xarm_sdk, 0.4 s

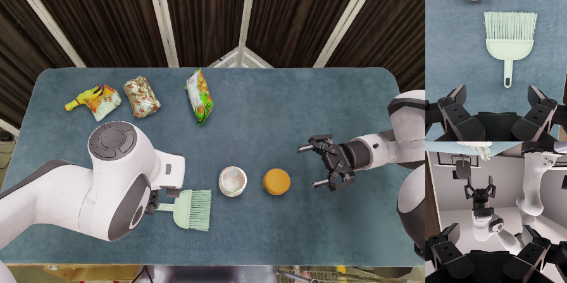R 412 -287 202, -25 96 11, -97 -26 0, 85. L 373 97 152, 0 0 -100, -100 7 0, 85. Camera 228 -46 826, 38 0 -93, -1 -100 0
right.set_servo_cartesian([411.8, -286.7, 201.8, 1.1, 84.0, 105.9])
right.set_gripper_position(849)
left.set_servo_cartesian([372.6, 97.5, 152.1, 179.9, -0.2, -93.9])
left.set_gripper_position(849)

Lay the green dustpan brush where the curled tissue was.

right.set_servo_cartesian([411.5, -286.5, 201.7, 1.2, 84.0, 106.1])
right.set_gripper_position(850)
left.set_servo_cartesian([372.7, 97.3, 153.9, 179.8, -0.3, -94.0])
left.set_gripper_position(846)
